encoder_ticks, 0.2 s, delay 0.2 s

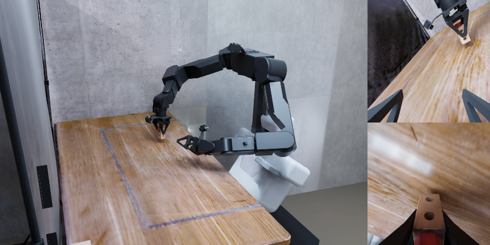R joints -67 28 90 -87 -82 -33 71, 468 -105 62, 2 8 -100, 45 -89 -7, 30. L joints 11 -39 -29 93 -3 -22 19, 433 152 92, 61 -79 -7, -67 -46 -58, 79. Camera 978 1694 798, -31 -89 -34, -94 33 0
1291,2366,3069,1053,1116,1668,2855,30,2173,1610,1717,3104,2019,1801,2261,79

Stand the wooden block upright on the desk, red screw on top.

1291,2352,3100,1063,1132,1644,2872,0,2170,1608,1719,3110,2021,1802,2260,80
